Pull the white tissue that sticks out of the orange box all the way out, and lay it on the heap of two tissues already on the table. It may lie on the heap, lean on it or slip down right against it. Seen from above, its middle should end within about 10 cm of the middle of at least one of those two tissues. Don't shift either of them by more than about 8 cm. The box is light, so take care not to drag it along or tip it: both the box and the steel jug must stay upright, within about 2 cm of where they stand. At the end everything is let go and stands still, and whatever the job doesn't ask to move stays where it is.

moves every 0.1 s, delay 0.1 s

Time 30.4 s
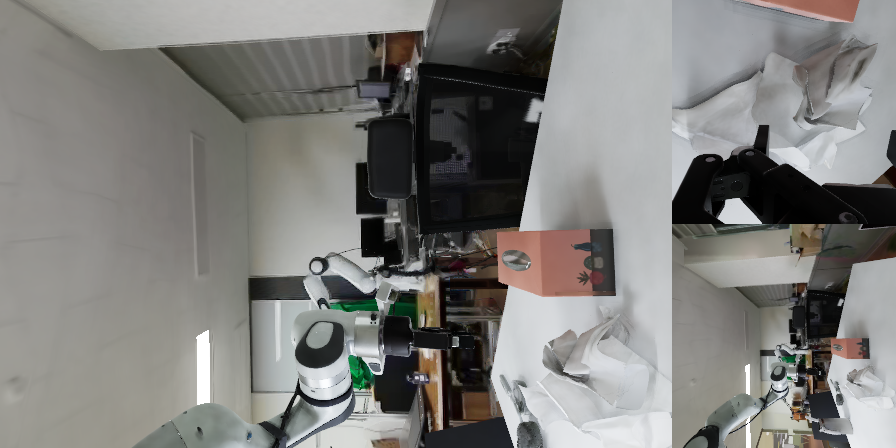C684 R698547241484599507402483513083e638421310

R499473513505499497500
R500487512505499496500
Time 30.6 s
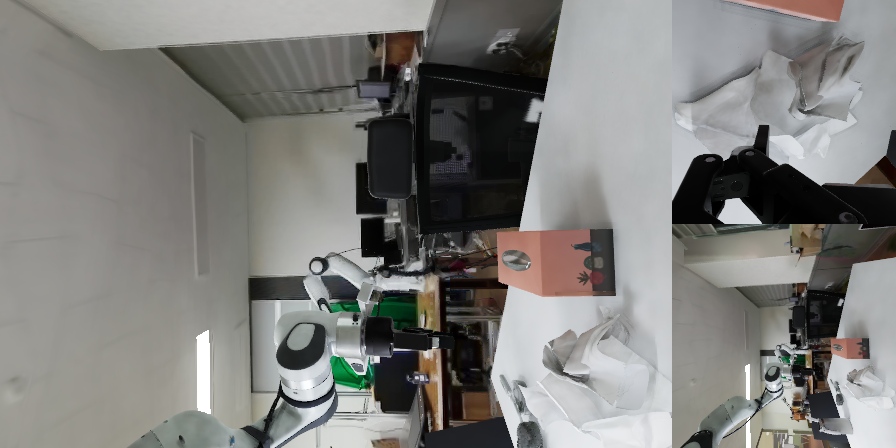C684 R698540241484598507402483513083e637418313

R500495512505499496500
R500498512506498496500
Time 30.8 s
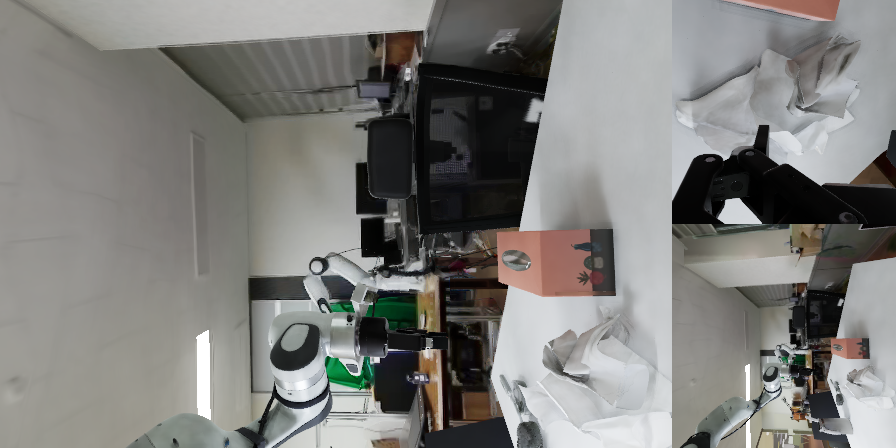C684 R698538241484598507402483514083e636417314

R501498511505498496500
R501497511505498496500
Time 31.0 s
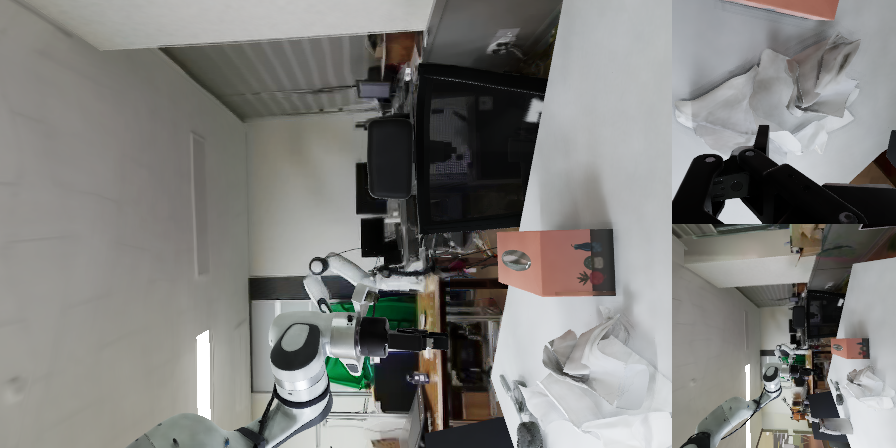C684 R698538241484598507402483513083e636417314

R500497509504499497500
R499496507503499498500
